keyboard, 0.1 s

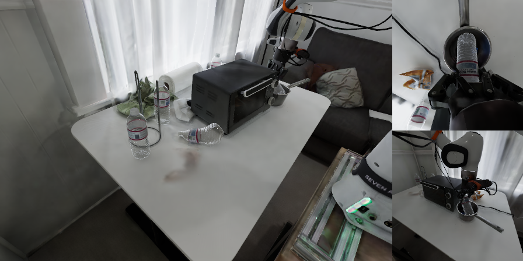R 422 412 937, -9 100 -3, 22 -1 -98, 55. Camera 530, 4 63 77, 100 -7 0

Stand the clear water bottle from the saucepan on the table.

> d2 r13 s3 e2 j4 x41
